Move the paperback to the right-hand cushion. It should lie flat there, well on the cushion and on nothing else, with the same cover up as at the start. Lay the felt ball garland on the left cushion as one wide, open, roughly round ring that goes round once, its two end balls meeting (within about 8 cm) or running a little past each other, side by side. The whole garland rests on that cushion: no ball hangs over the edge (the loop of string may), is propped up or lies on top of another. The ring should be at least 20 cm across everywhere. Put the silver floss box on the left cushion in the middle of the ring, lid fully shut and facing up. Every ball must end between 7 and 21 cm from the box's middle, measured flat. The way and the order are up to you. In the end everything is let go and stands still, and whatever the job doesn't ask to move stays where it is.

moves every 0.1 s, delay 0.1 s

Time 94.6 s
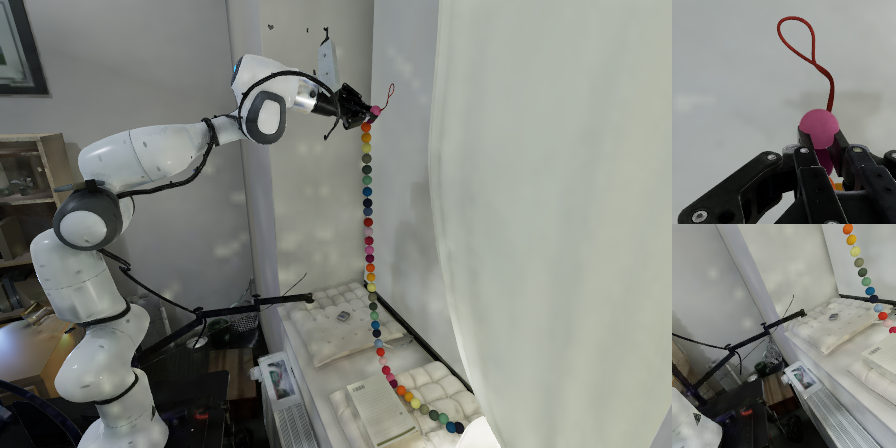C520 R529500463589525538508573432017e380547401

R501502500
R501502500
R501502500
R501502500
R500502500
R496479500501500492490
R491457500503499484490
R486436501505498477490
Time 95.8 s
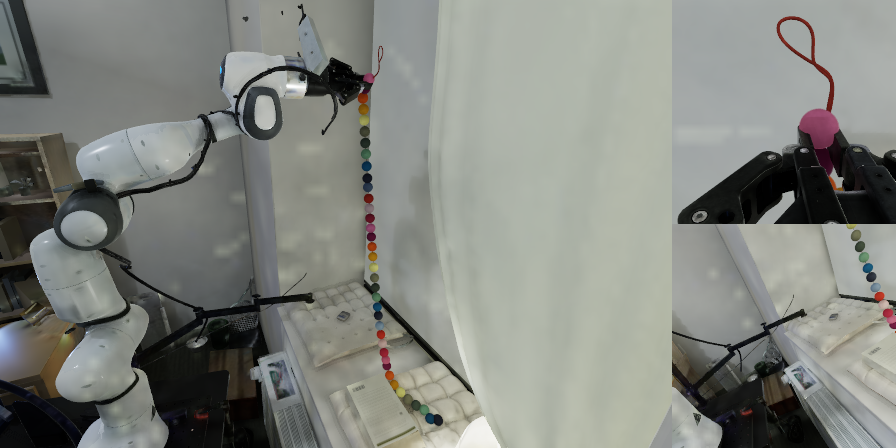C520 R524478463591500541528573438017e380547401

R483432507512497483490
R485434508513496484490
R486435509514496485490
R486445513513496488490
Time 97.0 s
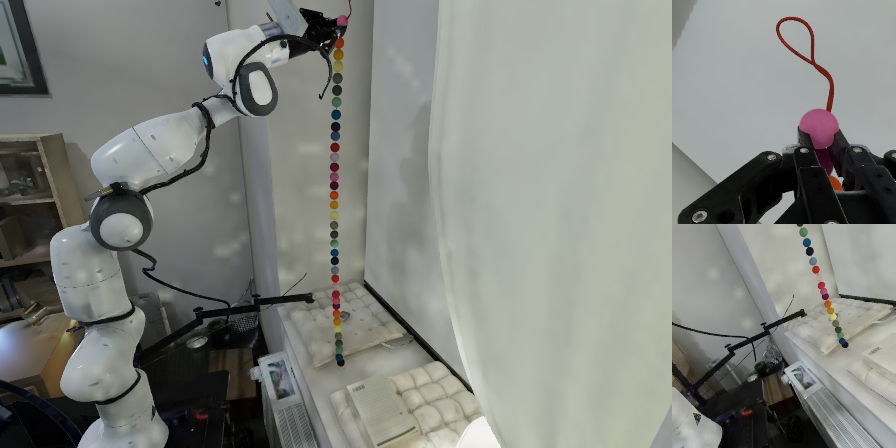C520 R507446475582470549551576461017e389550405

R485482523506495496490
R487482523506495495490
R488482524506495495490
R489486526505495495490
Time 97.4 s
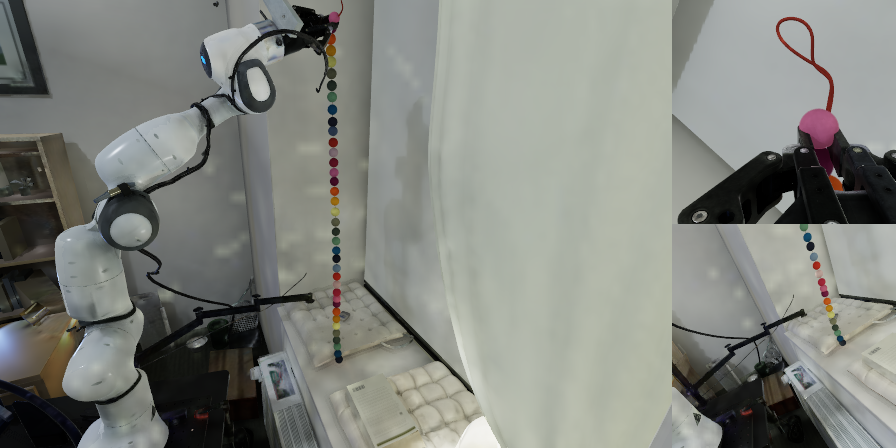C520 R502443481579467552555576466017e391551407

R490491528504495496490
R492496529504495496490
R492499529503495496490
R492500529503495496490
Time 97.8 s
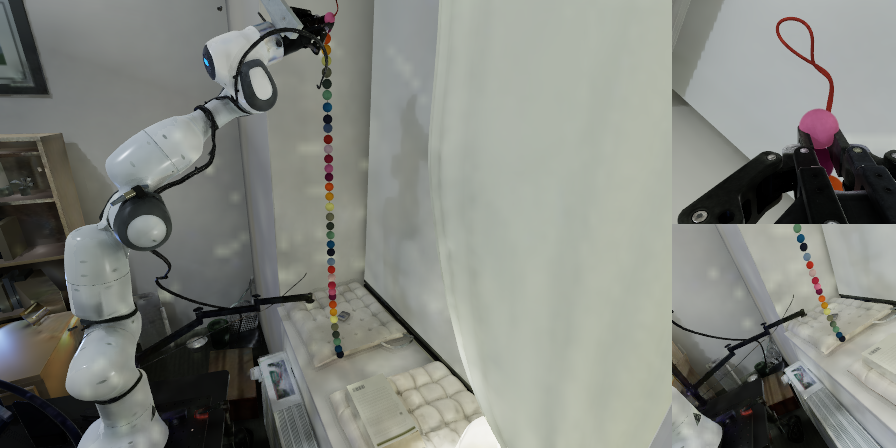C520 R499441489576464555558576469017e394552410

R492501528503495496490
R493499520503497496490
R493499518503497496490
R494498515503497497490
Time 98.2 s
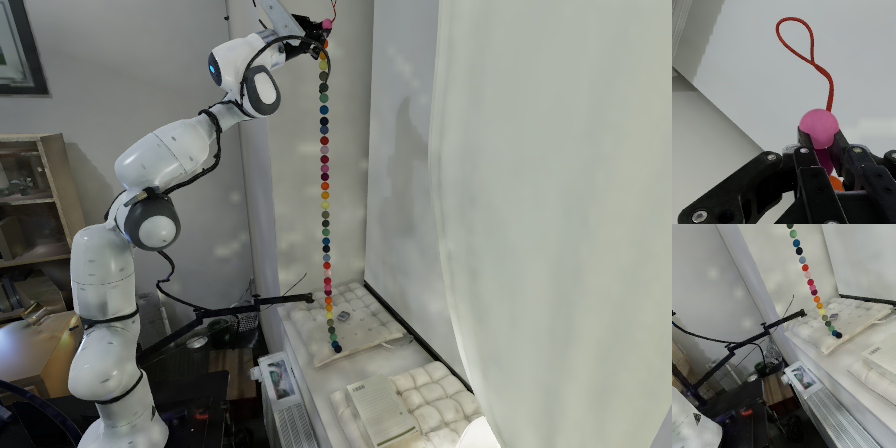C520 R498443497573463558561574472017e396553413

R494499515503497497490
R494498514503498497490
R494498512503498497490
R494498511503498497490
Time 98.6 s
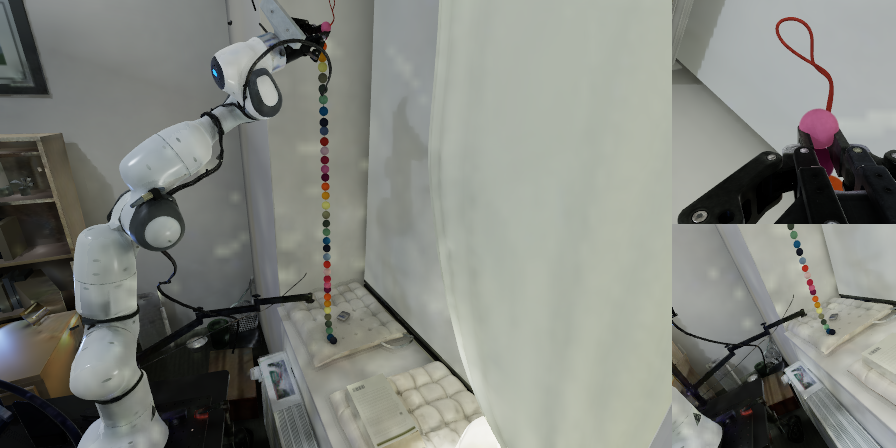C520 R497444501571462560562574473017e397554414

R495498510503498497490
R495498510502498497490
R495498509502499497490
R496497507502499497490
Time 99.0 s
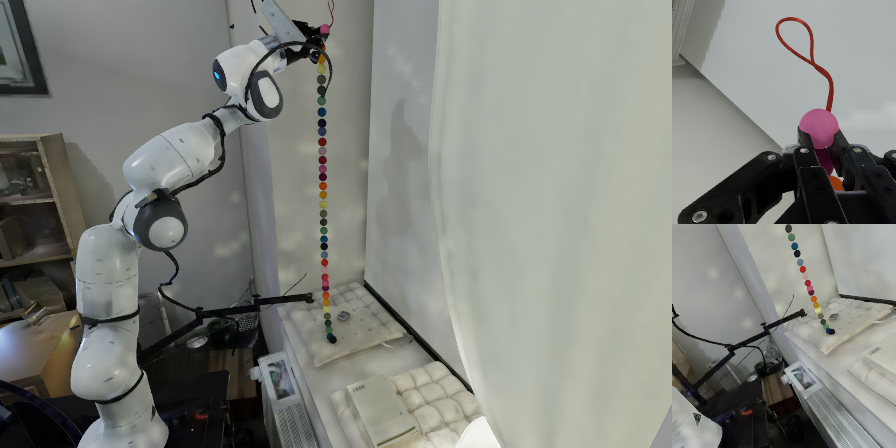C520 R496444504570462561563574474017e398555415

R496497504503499497490
R497496502503499498490
R497496501503500498490
R497496501502500498490
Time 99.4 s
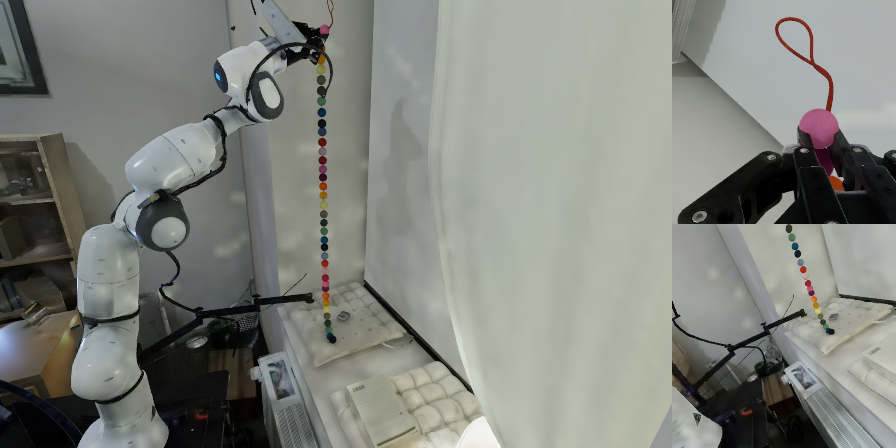C520 R496444505569461561563573475017e398555416

R497497501
R499499501
hold
hold
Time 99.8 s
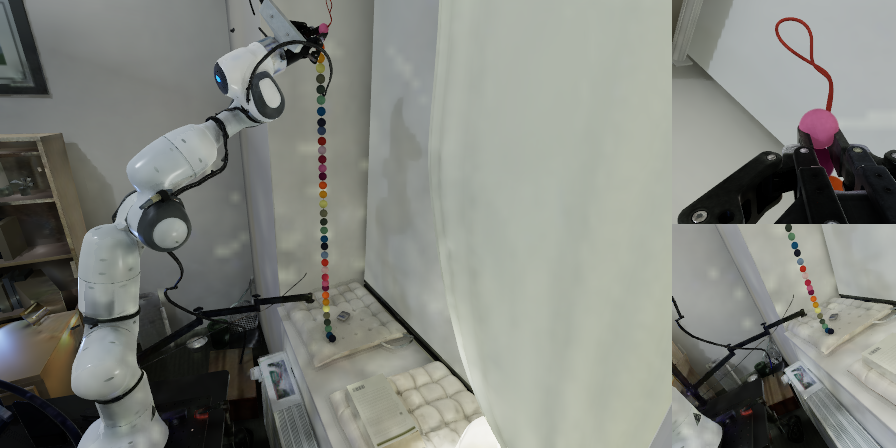C520 R495444505569459560564573476017e399555416

hold
hold
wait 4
R499497500
R497494500
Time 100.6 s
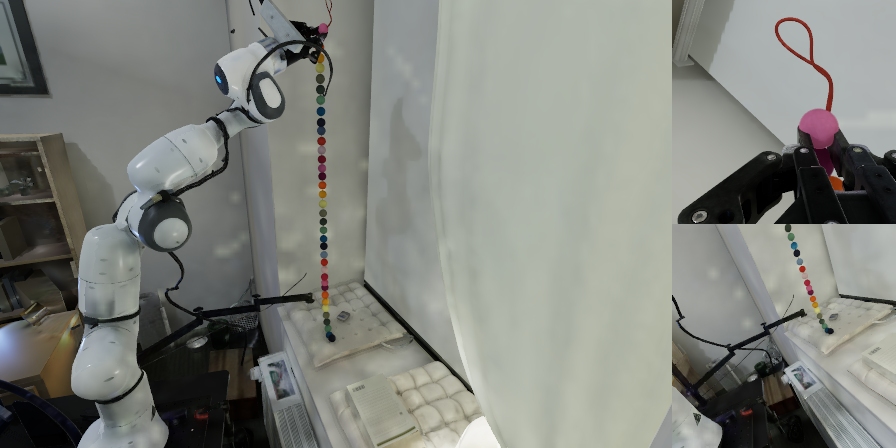C520 R495444505568459560565573476017e399555416

R496491500500499500490
R497491501
R499494501
R501497502
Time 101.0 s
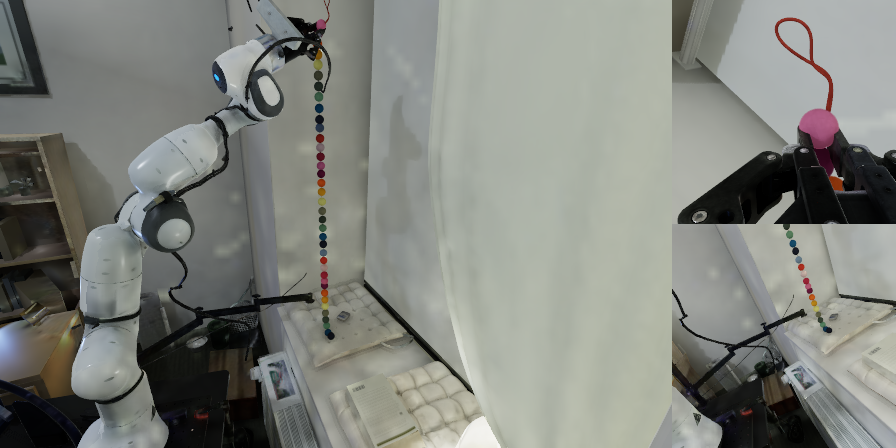C520 R493441504567457560565573478017e400556417

R502500502
R502501503
R502502503
R501502503
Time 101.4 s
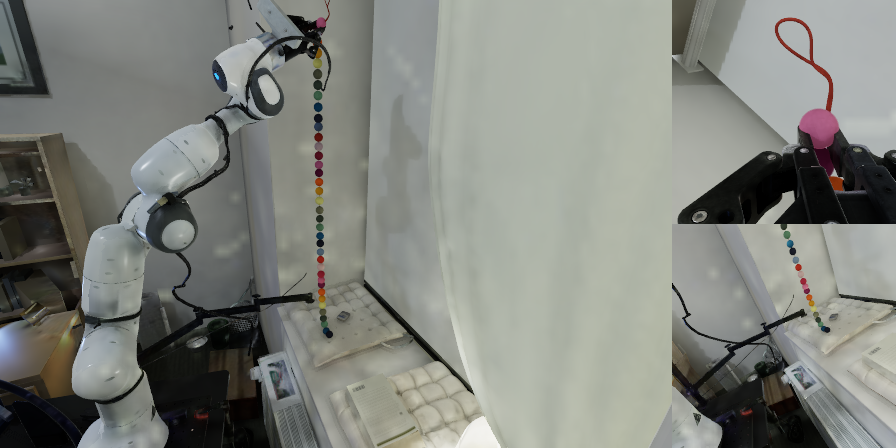C520 R493440504567457560565573479017e401557418

R500501502
hold
hold
hold
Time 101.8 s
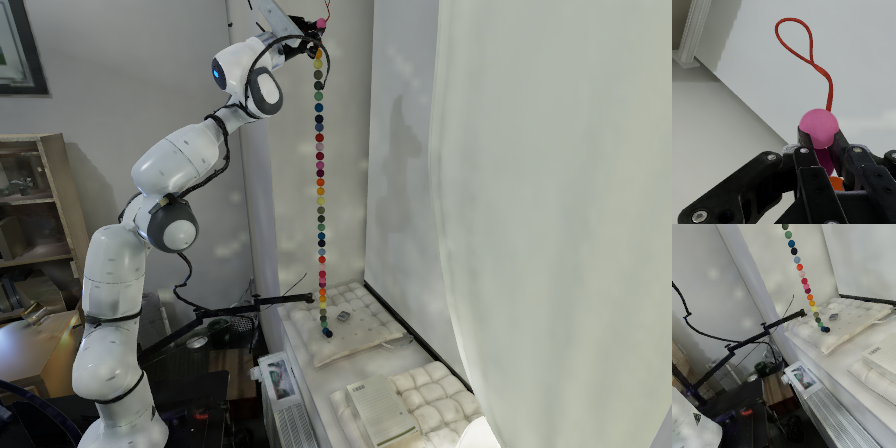C520 R493440505568459561565572477017e401557418

hold
hold
hold
hold
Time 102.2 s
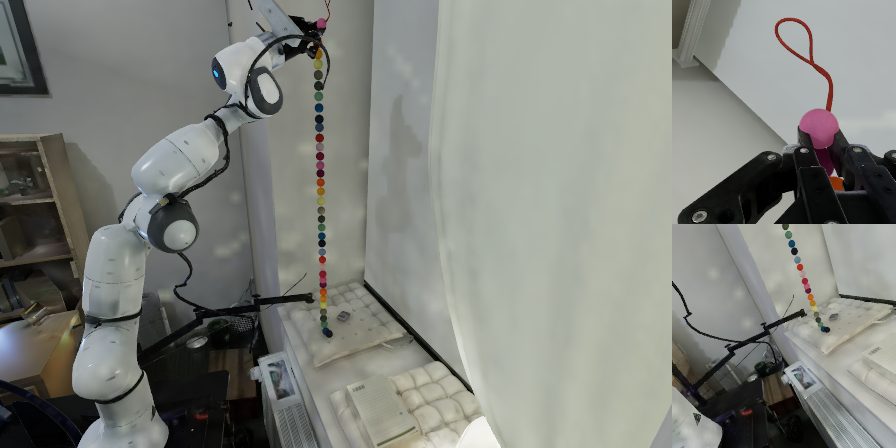C520 R493441505568459561565572477017e401557418

hold
hold
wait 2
R499504509
R498507518499498501490
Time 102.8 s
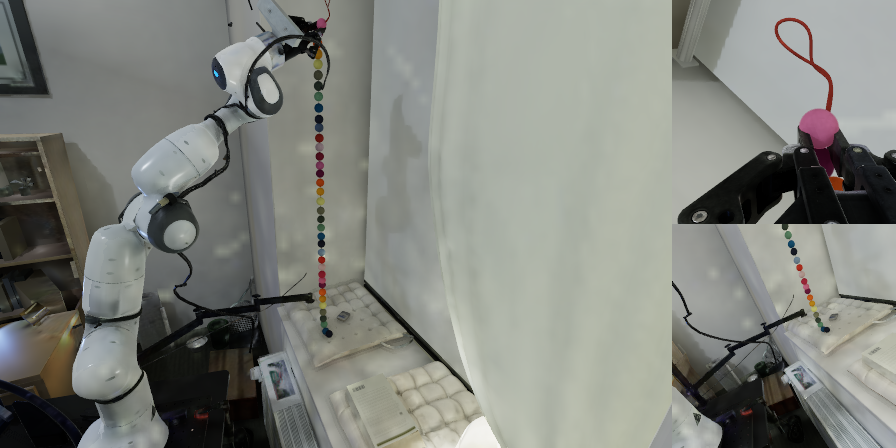C520 R493441505568459561565572477017e401557419

R499511522
R500514521498498500490
R501516520497499500490
R501519519497499499490
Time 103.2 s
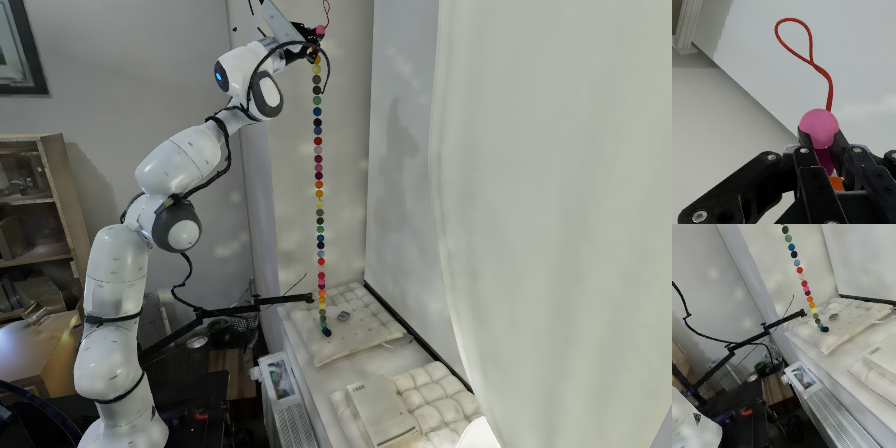C520 R493444511566461564564573478017e401558420

R500523524496499499490
R498526529495499499490
R497528534495499498490
R497529537494498498490
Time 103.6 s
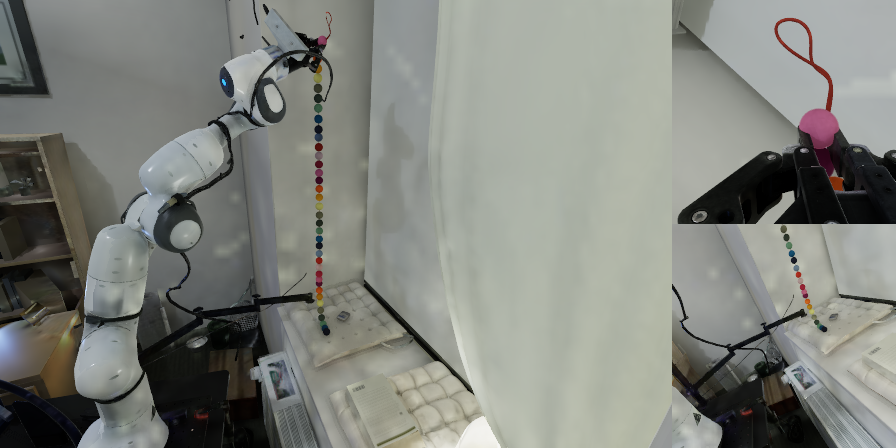C520 R493450519566464567564573476017e401558421

R497531538495498498490
R498532538495498499490
R497524528496498498490
R497525527495498501490
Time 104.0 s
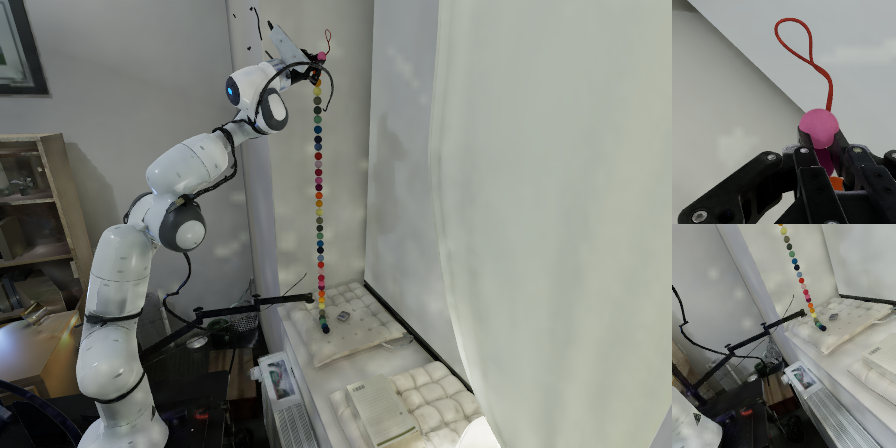C520 R492459530564469571564572474017e402559424

R496527526493498504490
R496524522492498504490
R495528526492498504490
R496530529492498504490
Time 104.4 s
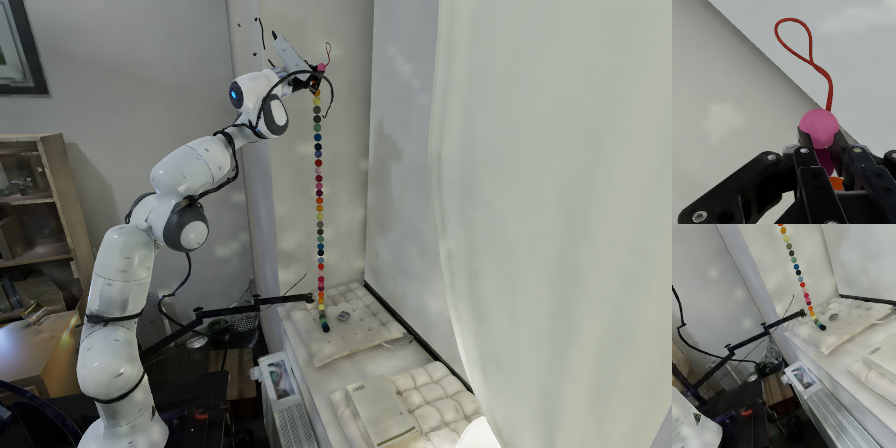C520 R491466538562475574563573472017e402560425

R498529526494498504490
R500531530497498501490
R502531532500498498490
R503528529501499496490
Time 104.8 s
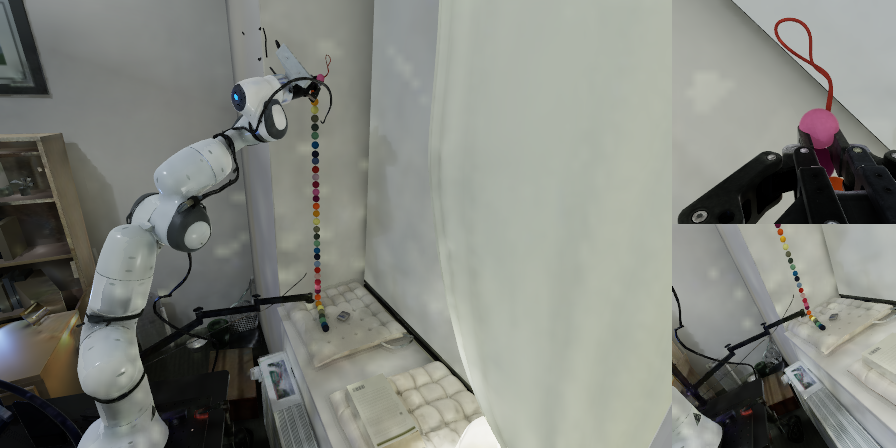C520 R490474547560482578561573470017e402561428

R507528530502499497490
R511528531501500499490
R511522526
R513522523501500500490
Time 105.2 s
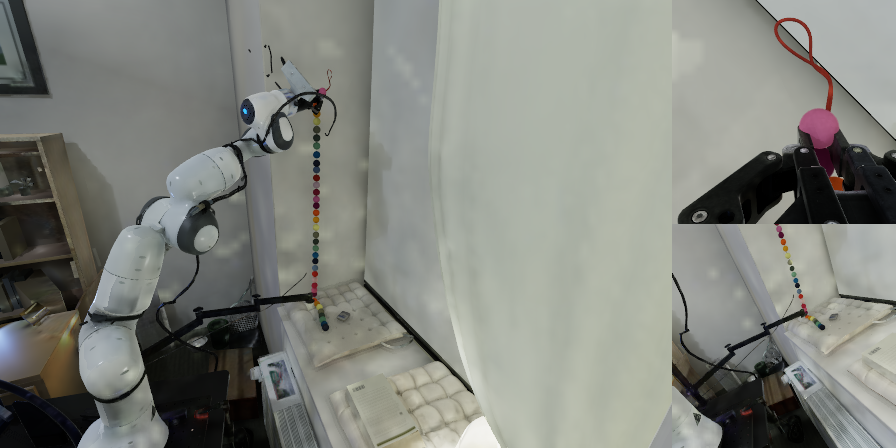C520 R491484557558483579562572470017e405565432

R515526520500501501490
R519530516498502502490
R521533514497502502490
R524534511497503502490
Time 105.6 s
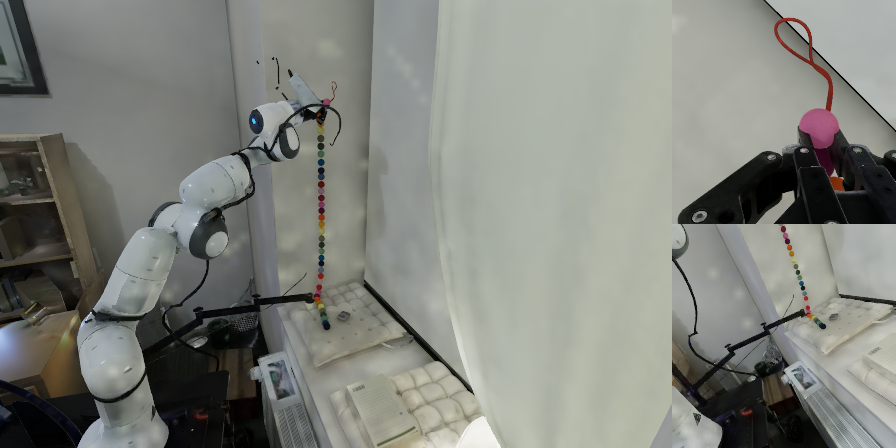C520 R495493564558485580561573469017e408571437

R525534508496503501490
R529535505496504501490
R531535502496505501490
R525524498497504500490
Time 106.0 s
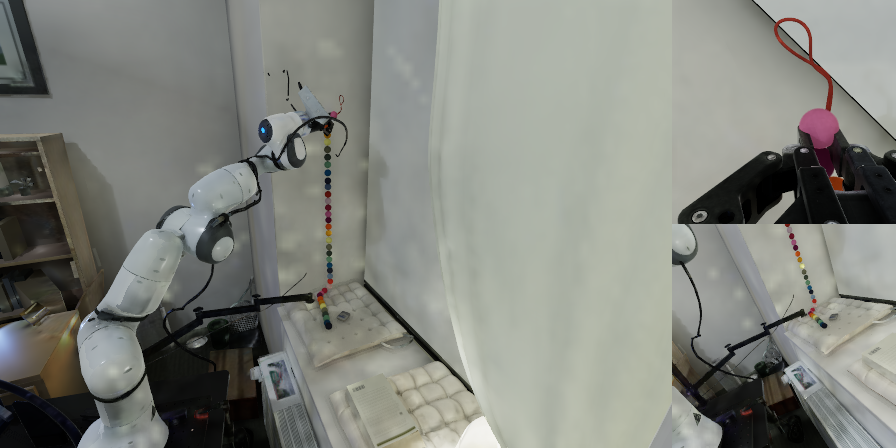C520 R502505568559490580558574466017e411575440

R527522494497505500490
R530522491497505500490
R527519490497505500490
R531523488497505500490
